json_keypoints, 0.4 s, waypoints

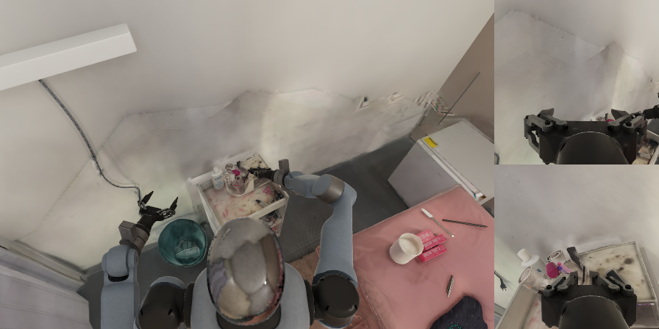R 700 -16 141, 53 70 -48, 54 -72 -43, 21. L 418 317 427, 92 -28 -27, -28 -96 3, 103. Camera -101 -11 1398, 55 1 -83, -2 -100 -2
{"right": {"points": [636.8, -100.0, 198.8, 689.2, -1.7, 149.6, 711.6, -31.2, 131.7]}, "left": {"points": [307.2, 349.9, 459.4, 400.6, 257.6, 428.5, 435.1, 375.8, 425.4]}}

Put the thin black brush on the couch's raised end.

{"right": {"points": [637.9, -100.3, 198.7, 695.6, -9.4, 144.8, 706.4, -23.7, 136.0]}}
